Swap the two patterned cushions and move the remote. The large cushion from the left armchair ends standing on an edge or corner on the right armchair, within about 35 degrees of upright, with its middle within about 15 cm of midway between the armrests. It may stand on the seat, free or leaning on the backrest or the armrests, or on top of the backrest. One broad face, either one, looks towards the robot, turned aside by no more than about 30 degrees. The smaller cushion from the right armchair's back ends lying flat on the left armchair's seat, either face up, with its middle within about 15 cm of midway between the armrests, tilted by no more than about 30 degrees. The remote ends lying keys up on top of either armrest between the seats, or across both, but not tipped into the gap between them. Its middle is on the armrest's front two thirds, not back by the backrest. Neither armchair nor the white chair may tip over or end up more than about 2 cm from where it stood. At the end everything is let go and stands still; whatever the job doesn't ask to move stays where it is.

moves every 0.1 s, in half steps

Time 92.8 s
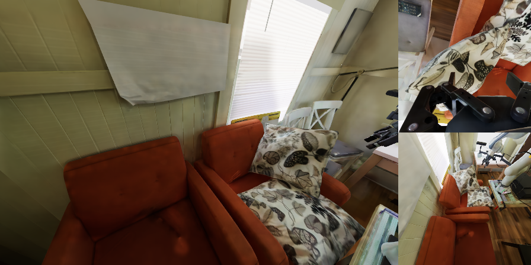C531 R716589383468590530429498430087e671473282

R437440483521496516500
R448456484518498514500
R461474484512502511500
R469484486509504509500
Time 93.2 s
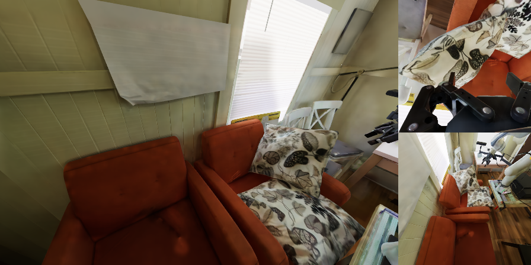C531 R711583382463587534432500427087e668473277

R473490486507506508500
R475492487505506507500
R475492487505506507500
R477492488506506505500
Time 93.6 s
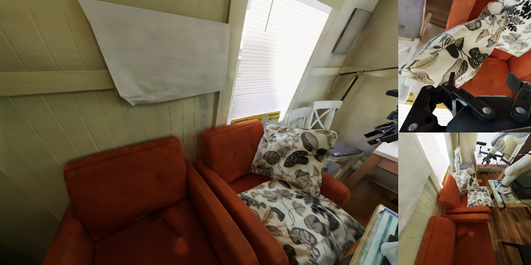C531 R710583382462586535431499427087e668473276

R480492487504504505500
R486492488
R492492494
R496496498
